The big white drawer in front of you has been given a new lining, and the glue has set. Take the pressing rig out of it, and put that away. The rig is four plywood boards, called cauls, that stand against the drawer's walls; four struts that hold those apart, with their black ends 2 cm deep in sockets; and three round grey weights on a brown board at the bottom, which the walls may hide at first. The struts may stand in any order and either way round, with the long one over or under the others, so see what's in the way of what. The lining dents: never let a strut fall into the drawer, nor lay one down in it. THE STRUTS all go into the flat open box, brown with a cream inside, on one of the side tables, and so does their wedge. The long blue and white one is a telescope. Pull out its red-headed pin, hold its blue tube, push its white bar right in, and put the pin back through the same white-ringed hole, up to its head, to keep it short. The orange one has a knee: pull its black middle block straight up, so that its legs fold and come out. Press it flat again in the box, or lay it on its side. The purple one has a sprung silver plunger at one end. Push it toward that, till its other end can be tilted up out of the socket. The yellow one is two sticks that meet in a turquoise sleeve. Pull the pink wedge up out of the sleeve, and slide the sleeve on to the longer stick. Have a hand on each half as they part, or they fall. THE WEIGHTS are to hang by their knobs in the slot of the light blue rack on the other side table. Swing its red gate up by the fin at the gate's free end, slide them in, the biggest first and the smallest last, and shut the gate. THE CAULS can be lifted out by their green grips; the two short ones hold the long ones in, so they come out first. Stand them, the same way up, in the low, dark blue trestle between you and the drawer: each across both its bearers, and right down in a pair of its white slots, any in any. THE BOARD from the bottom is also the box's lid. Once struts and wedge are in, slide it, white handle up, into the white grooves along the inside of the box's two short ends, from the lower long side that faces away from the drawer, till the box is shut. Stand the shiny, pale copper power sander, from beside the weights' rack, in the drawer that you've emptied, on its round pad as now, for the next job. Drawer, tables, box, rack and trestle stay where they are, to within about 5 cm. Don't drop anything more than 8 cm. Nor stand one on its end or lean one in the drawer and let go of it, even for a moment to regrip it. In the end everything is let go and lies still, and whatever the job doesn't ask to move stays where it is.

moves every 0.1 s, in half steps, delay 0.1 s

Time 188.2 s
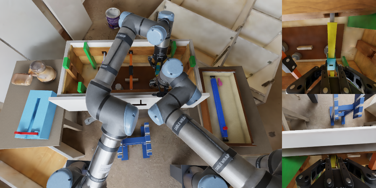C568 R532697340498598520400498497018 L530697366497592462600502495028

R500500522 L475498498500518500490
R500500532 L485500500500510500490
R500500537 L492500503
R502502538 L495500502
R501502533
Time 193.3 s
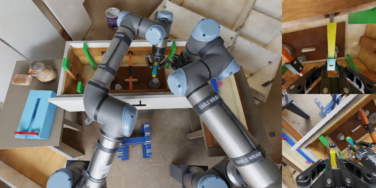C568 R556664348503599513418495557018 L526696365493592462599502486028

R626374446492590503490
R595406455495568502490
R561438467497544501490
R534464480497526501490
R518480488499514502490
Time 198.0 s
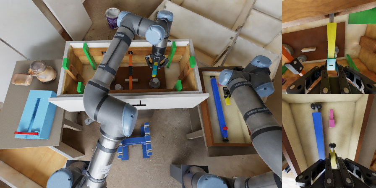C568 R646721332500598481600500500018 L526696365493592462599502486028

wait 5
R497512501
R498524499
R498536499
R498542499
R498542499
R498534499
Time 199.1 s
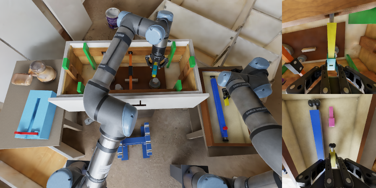C568 R646724332500598480600500499018 L526696365493592462599502486028

R497528501
R497522501
R499520502
R499514502500500500514
R499510502500500500509
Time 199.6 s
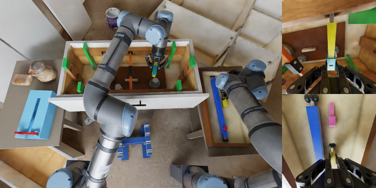C568 R646729332500598480600500499018 L526696365493592462599502486028

R499506502500500500509
R499504502500500500509
hold
hold
hold
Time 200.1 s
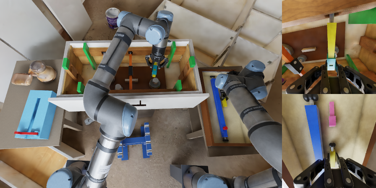C568 R646730332500598480600500499027 L526696365493592462599502486028

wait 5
R500486500
R500474500
R500462500
R499452502
R499450502502500501525
R500448500502500501525
R500448500502500501525
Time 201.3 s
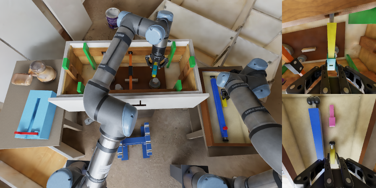C568 R646725332500598480600500499027 L526696365493592462599502486028

R500458500500500500525
R502470501500500500511
R502480501
R502488501
R502492501
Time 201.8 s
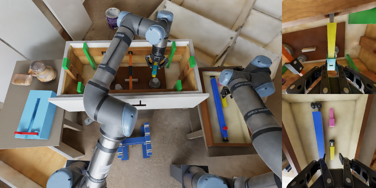C568 R646720332500598480600500499052 L526696365493592462599502486028

R502494501
R502496501
hold
hold
hold
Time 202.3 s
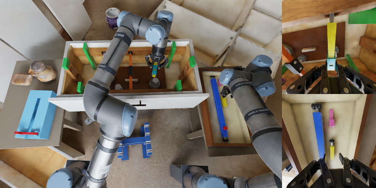C568 R646719332500598480600500499052 L526696365493592462599502486028

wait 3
L499502491
L499502482
L498502473
L497498466
L497498464
L499498465
L500498468
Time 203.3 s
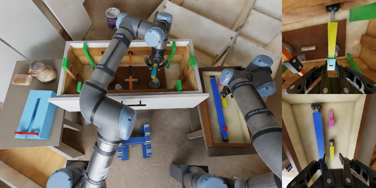C568 R646719332500598481600500499052 L525696363493592462599502486028

L500498470
L501500477
L502488484
L503476488
L504464491
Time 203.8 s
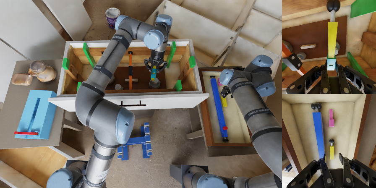C568 R646719332500598480600500499052 L524696359493592462599502486028

L505460493
L505468493
L506478496
L506492496
L506498496
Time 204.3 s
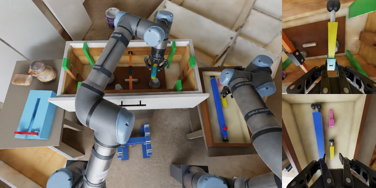C568 R646719332500598480600500499052 L524691359493593463599502486028

L506502496
L504502495
L504502495
L503502497
L503502497
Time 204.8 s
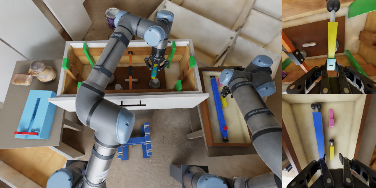C568 R646719332500598480600500499052 L524690359493592463599502486028

hold
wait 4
L500498500499500497490
L507490494500498489490
L517480485499498476490
L527462477499496461490
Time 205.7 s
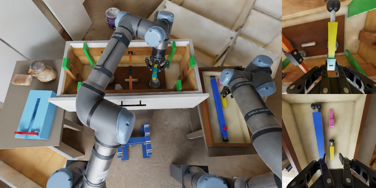C568 R646719332500598480600500499052 L525691358494592462599500486028

L538442466501494444490
L547426455503494430490
L550410443507494421490
L550398432511496411490
L547388424515496407490
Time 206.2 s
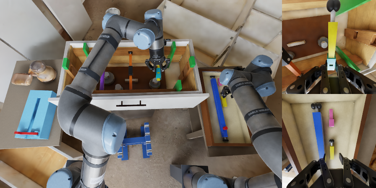C568 R646719332500598480600500499052 L531683352522590462595472489028

L540382415519498406490
L530382411522498410490
L520386409524498415490
L513396412525500424490
L506412422522500437490
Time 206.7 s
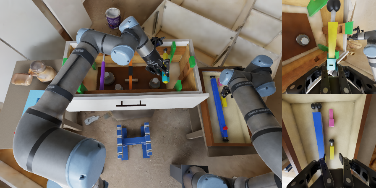C568 R646719332500598480600500499052 L537666340562573470572432486028

L501434440517500453490
L499456461512500470490
L498474478507500483490
L498486488504500491490
L498492495
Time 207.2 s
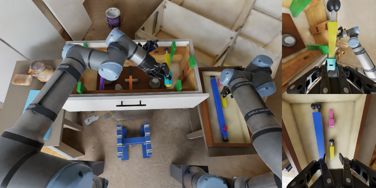C568 R646719332500598480600500499052 L538657332577559476555419480028

L499494497
L498496499
L500496500
hold
hold
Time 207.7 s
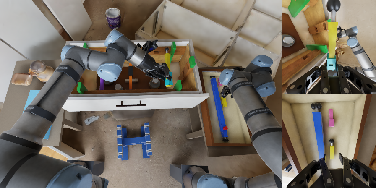C568 R646719332500598480600500499052 L538657331578557476554418479028

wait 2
R472470516506500502500
R396392552520500508500
R296290580538502518500
R310302573534502516500
R349342552527502513500
R305296538532500522500
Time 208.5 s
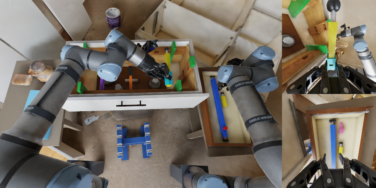C568 R630702340495600491600505499052 L538656331578557476554418479028

R350342522523500518500
R302292509529498525500
R347340499522498520500
R358348489520498519500
R403396488514498514500
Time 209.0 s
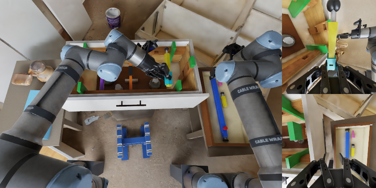C568 R604676343485599505599515501052 L538656331578558476554418479028

R437432489509498510500
R466462494504500506500
R482480497
R492490499
R496494498
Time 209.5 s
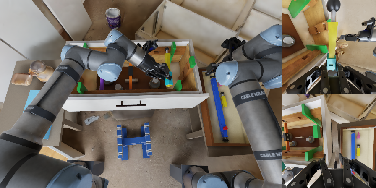C568 R594666342480598509598520502052 L538657331578558476554418479028

hold
hold
hold
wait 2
R437478528509498510500
R291420571523492533500
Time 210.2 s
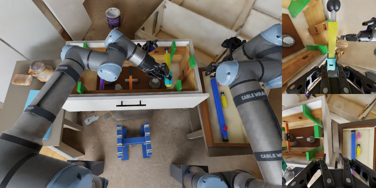C568 R594665342480597509598520502052 L538657331578558476554418479028

R293420570523492533500
R174366577529484555500
R238390554522486546500
R300416534516488535500
R309416516512488533500
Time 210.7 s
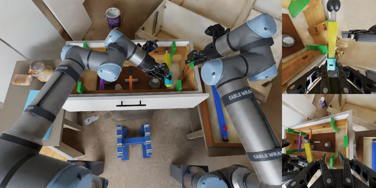C568 R561651352461590519592538510052 L538657331578558476554418479028

R370442507508492523500
R405458504506494518500
R444476500502496510500
R471490501
R487496501
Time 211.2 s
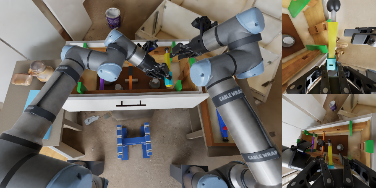C568 R542643353450584521587548516052 L538657331578557476554418479028

R493500501
hold
hold
hold
hold
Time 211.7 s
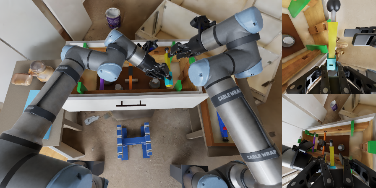C568 R540642353449584521586548516052 L538657331578557476554418479028

hold
R497506501500500500486
R494512504500500500486
R490518504500500500486
R488522504
R488522504
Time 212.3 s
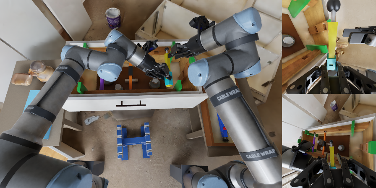C568 R540643354449584521586548516039 L538657331578557476554418479028

R488520504
R490518502501498498500
R490516502
R493516501
R493514501
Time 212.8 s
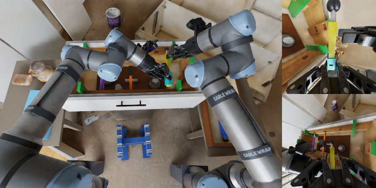C568 R538646354449584521586548517038 L538657331578557476554418479028

R493514501
R493514501
R493512501
R495512502
R496510500
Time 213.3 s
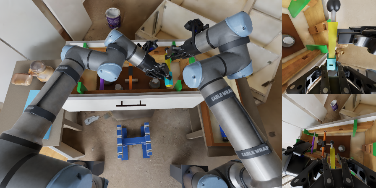C568 R537648355450584521586548517038 L538657331578557476554418479028

R496510500
R496510500
R496510500
R496510500
R496510500
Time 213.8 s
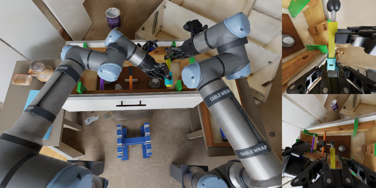C568 R536649355450584521586548517038 L538657331578557476554418479028

R496510500
R496510500
R496508500
R496508500
R497506501500500500462
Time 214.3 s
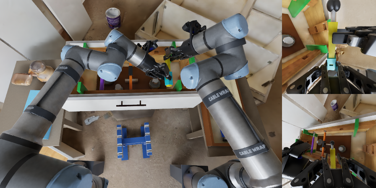C568 R536650355450584521586548517038 L538657331578557476554418479028

R498504499500500500462
R500504500500500500462
hold
R500502500500500500477
R500502500500500500481
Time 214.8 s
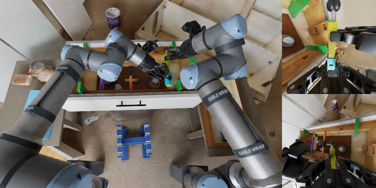C568 R535650355450584521586548517019 L538657331578558476554418479028

R501502498500500500481
R501502498500500500481
hold
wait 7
L500500500500500500516
L500500500500500500516
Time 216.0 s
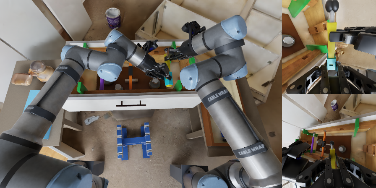C568 R535651355449584521586548517018 L538657331578558476554418479028

L500500500500500500516
L500500500500500500516
L498500499500500500513
hold
R500496500
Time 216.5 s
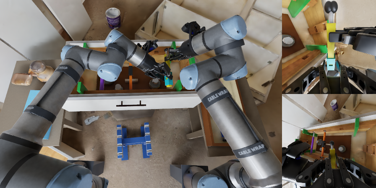C568 R535651355450584521586548517018 L538656331578557476554418479044

R500496500
R499496502
R499496502
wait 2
L492494503
L482486506
L473480508
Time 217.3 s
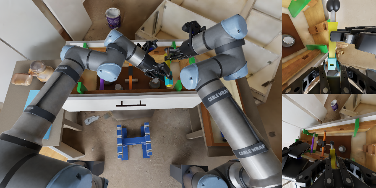C568 R535650355449584521586548517018 L537657331578557476554418479044

L470476509
L467472512502500501508
L467472512500500500508
L464470513500500500508
L465470511500500500508
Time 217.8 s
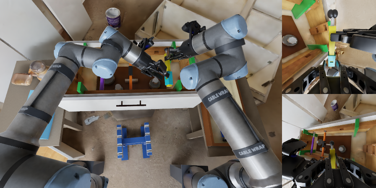C568 R535650355449584521586548517018 L533653332578558476554418479047

L473476508
L482484506
L490490504
L497494503
L499496502
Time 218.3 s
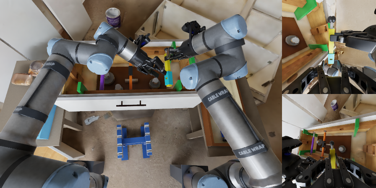C568 R535650355450584521586548517018 L529651334578558476554418480052

L499496502
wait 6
R540506493500502496490
R639520467501508481490
R764542423499514465490
R745538426499514467490
